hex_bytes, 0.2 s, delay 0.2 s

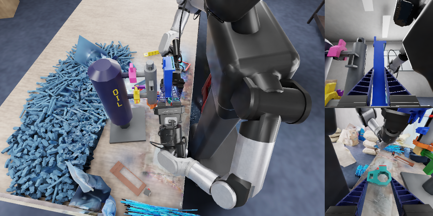R 57 757 526, 8 22 -97, -98 -16 -12, 56. L 24 544 441, -6 -70 71, 100 -1 7, 28. Camera 887, 0 85 53, 100 0 0

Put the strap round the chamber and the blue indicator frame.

8998398416438A3832DAC800800800800800800FFF
